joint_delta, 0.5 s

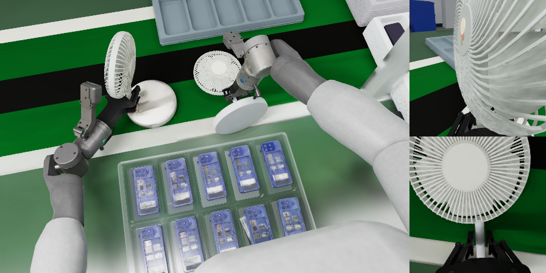R joints 63 9 -73 -33 97 60 -26, 580 -105 31, 18 11 -98, 17 -98 -8, 19. L joints -26 20 20 -47 -30 -8 -39, 625 171 97, 77 -62 -14, -60 -79 16, 19. Camera 123 68 887, 38 -7 -92, -18 -98 0

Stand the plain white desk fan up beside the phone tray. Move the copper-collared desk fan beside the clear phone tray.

R508547563391614544331481 L530536484358485602538481
